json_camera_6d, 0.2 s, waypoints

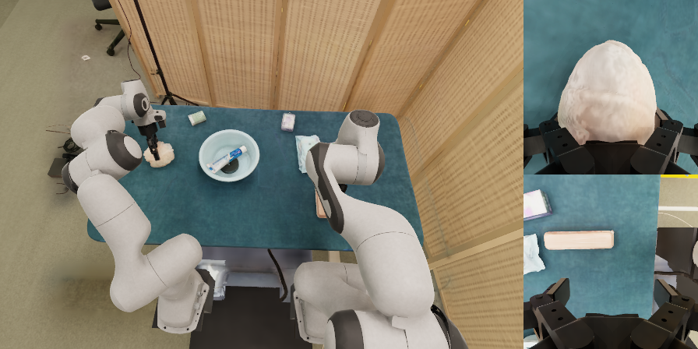R 242 27 999, -1 50 87, -4 87 -50, 85. L -466 -91 1342, 13 83 54, 26 50 -83, 74. Camera 1196, 2 -46 -89
{"right": {"position": [0.242, 0.027, 0.999], "rotation": [0.999, 0.043, -0.016, -0.045, 0.867, -0.497], "gripper": 0.085}, "left": {"position": [-0.466, -0.091, 1.342], "rotation": [0.956, -0.252, 0.151, 0.262, 0.497, -0.827], "gripper": 0.074}}

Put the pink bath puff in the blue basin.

{"right": {"position": [0.242, 0.027, 0.999], "rotation": [0.999, 0.043, -0.016, -0.045, 0.867, -0.497], "gripper": 0.085}, "left": {"position": [-0.467, -0.097, 1.337], "rotation": [0.955, -0.255, 0.152, 0.266, 0.504, -0.822], "gripper": 0.034}}
